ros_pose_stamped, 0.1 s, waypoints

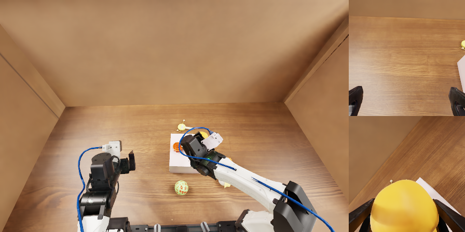R 353 -106 205, 83 -27 -48, -53 -65 -55, 63. L 267 257 241, 86 3 -52, 3 -100 -1, 95. Camera -41 42 873, 62 -2 -78, -4 -100 0
right_pose: {position: {x: 0.3529, y: -0.1055, z: 0.2049}, orientation: {x: -0.758, y: 0.410, z: -0.499, w: 0.092}}
right_gripper: {position: 0.0633}
left_pose: {position: {x: 0.2672, y: 0.2568, z: 0.2414}, orientation: {x: -0.871, y: -0.011, z: -0.491, w: 0.009}}
left_gripper: {position: 0.0948}

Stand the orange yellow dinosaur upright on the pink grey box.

right_pose: {position: {x: 0.3529, y: -0.1055, z: 0.2049}, orientation: {x: -0.758, y: 0.413, z: -0.496, w: 0.087}}
right_gripper: {position: 0.0677}
left_pose: {position: {x: 0.2674, y: 0.2561, z: 0.2413}, orientation: {x: -0.871, y: -0.008, z: -0.491, w: 0.007}}
left_gripper: {position: 0.0952}
